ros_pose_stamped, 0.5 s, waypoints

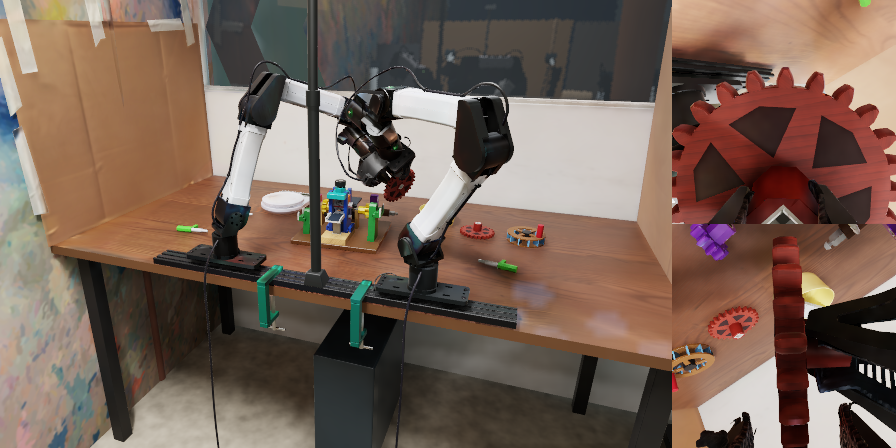R 203 -141 251, 71 -11 -70, 49 79 37, 31. L 237 -121 215, -34 -75 -57, 71 -60 37, 24. Camera -982 -405 575, 88 32 -36, 34 -94 0
right_pose: {position: {x: 0.2028, y: -0.1412, z: 0.2514}, orientation: {x: 0.318, y: 0.865, z: 0.076, w: 0.381}}
right_gripper: {position: 0.0313}
left_pose: {position: {x: 0.2371, y: -0.1206, z: 0.2149}, orientation: {x: 0.836, y: 0.294, z: -0.320, w: 0.335}}
left_gripper: {position: 0.0244}

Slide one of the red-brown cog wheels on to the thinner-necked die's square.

right_pose: {position: {x: 0.2104, y: -0.1394, z: 0.2402}, orientation: {x: 0.309, y: 0.873, z: 0.079, w: 0.369}}
right_gripper: {position: 0.0312}
left_pose: {position: {x: 0.2371, y: -0.1203, z: 0.2142}, orientation: {x: 0.837, y: 0.293, z: -0.321, w: 0.332}}
left_gripper: {position: 0.0000}
